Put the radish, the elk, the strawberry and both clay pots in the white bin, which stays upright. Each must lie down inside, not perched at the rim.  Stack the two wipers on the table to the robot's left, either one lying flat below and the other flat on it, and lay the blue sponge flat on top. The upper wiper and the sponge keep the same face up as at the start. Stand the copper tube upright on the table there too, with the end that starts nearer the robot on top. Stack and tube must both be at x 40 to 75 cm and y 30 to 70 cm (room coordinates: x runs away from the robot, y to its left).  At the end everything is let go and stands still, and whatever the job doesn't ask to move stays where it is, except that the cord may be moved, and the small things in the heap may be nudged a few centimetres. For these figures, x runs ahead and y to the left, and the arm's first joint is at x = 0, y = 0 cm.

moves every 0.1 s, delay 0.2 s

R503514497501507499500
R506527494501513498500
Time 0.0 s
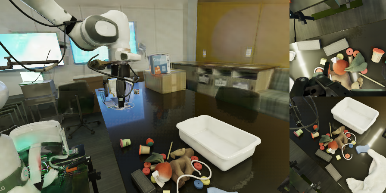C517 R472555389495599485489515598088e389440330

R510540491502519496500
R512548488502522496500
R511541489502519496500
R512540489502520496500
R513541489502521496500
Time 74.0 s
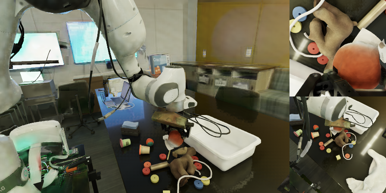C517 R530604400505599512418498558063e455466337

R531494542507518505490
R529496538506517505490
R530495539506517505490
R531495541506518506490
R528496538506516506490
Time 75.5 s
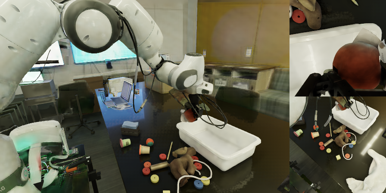C517 R559593433508596527471476593063e464485351

R520544530508517508490
R516542525507516507490
R513546521506513506490
R510549519506511505490
R508547517505509504490
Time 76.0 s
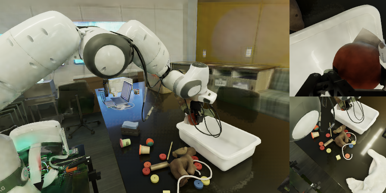C517 R565604440508594532493468595063e468500357

R507548515504507502490
R506545514504504500490
R505541513503502500490
R504530512503501500490
R504526511
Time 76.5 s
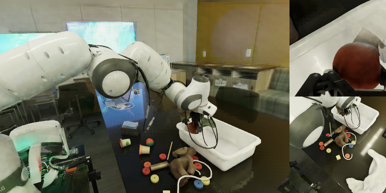C517 R566619442507594534502466594063e470513359

R504522511
R503521510
R501521509
R500520509
R500519508
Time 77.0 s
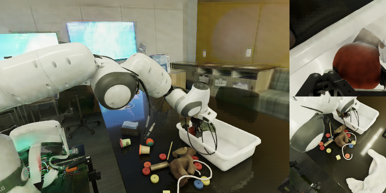C517 R567627443507593535504465594063e470521361

R500518508
R500518508
R500516508
R499513507
R498510507
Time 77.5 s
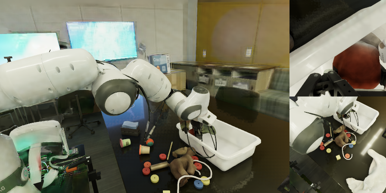C517 R568631443508593535505464593063e469525361

R498509506
R498508506
R497508506
R497507505
R498505504
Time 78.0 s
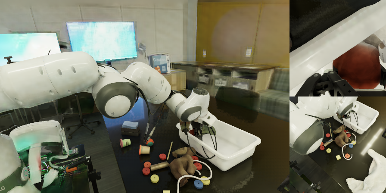C517 R568632444508593536504464593063e469527362

R500501502
hold
hold
hold
hold
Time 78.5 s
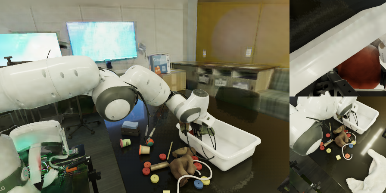C517 R568634445507593536503463593063e468530363

hold
R499500499500500500522
R499500499500500500522
R499500499500500500522
R499500499500500500514
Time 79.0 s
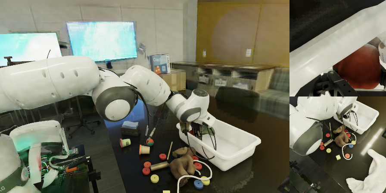C517 R568633445507593536503463593066e468530363

R499500499500500500506
hold
hold
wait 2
R498486494
R498473489
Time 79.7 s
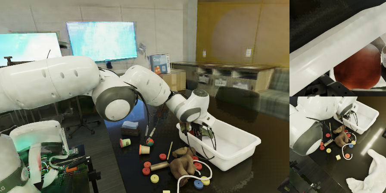C517 R568634445507593536503463593084e468529363

R496454486494496498500
R494439484488491496500
R485432480483487494500
R476432475479484494500
R465439467476483495500
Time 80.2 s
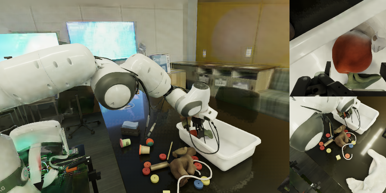C517 R569623443510594533498467594084e469518362

R459446459475482495500
R454453453475482496500
R450457449475482496500
R450469449477483497500
R451480451479484497500
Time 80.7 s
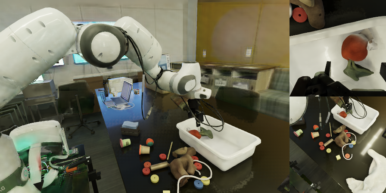C517 R561603433513599511476492597084e463492362

R458489460482487498500
R467506470483488498500
R477517480485488498500
R485524488486489498500
R492517495490492498500
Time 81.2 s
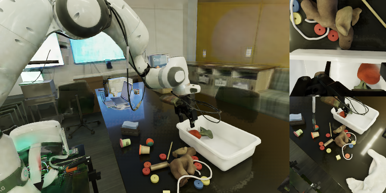C517 R547599418514599491460514590084e454477361

R499516501494494498500
R504515505496496498500
R507515506497496498500
R508515508497497497500
R509513510498497497500
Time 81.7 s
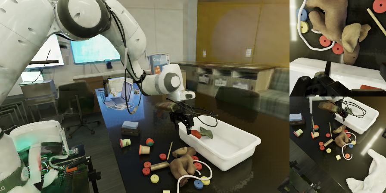C517 R542606413514597482453522585084e454477363

R510511512499497496500
R512511513499497496500
R513511513499498496500
R513511514500498496500
R513508515500498496500
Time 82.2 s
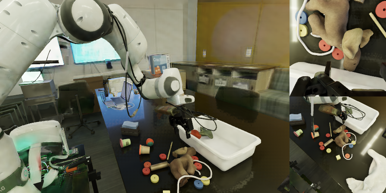C517 R541611412513597480452524584084e454479364

R513505515500498496500
R513503514500498496500
R514502514500498496500
R513501514500498496500
R513501514500498496500
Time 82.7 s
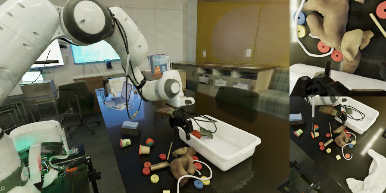C517 R541613412513597480452524584084e455481365

R511502513500499496500
R508502509
R505502505
R503500501
hold
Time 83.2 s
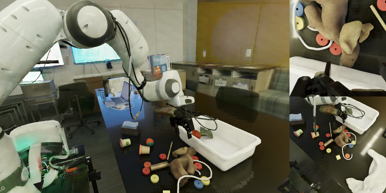C517 R543613415517597481450525583084e456483366

R500498498
R498498499
R498499499
R498499499
R498499499
